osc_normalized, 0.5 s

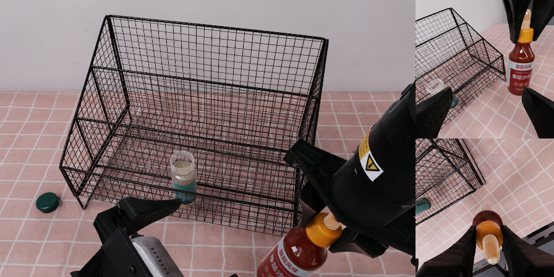R 206 -105 184, 14 15 -98, -66 -73 -20, 30. L 196 30 168, 64 -67 -38, -76 -59 -26, 90. Camera 26 12 510, 69 1 -73, 0 -100 -2

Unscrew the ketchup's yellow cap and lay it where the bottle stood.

[0.000, 0.151, 0.054, 0.067, -0.037, -0.088, 1.00, -0.054, -0.019, -0.017, 0.003, -0.069, -0.030, -0.82]
